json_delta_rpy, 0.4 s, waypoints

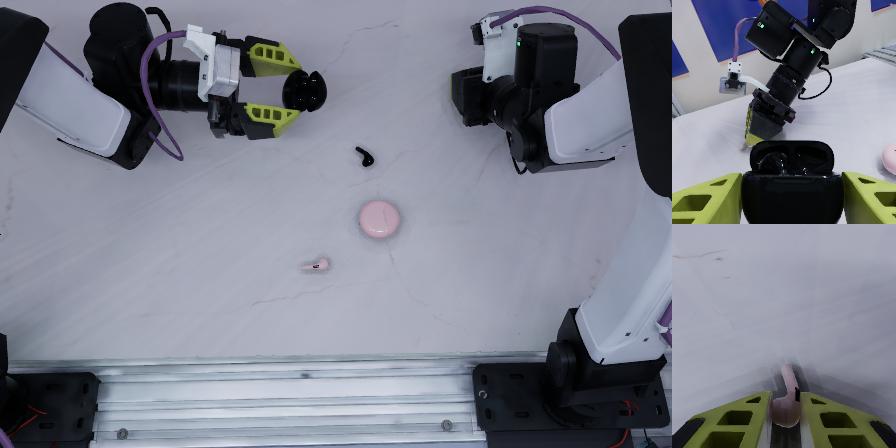R 418 -243 17, 77 25 -59, 25 -97 -8, 15. L 331 -11 117, -6 -100 -2, -96 6 -27, 50. Camera -98 -51 706, 41 -1 -91, -2 -100 0

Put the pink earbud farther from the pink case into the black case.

{"right": {"position": {"x": -8.1, "y": 9.9, "z": 24.0}, "rotation": {"roll": -4.4, "pitch": -0.5, "yaw": 5.4}, "grip": 0.12}, "left": {"position": {"x": 0.0, "y": 0.0, "z": 0.2}, "grip": 0.09}}
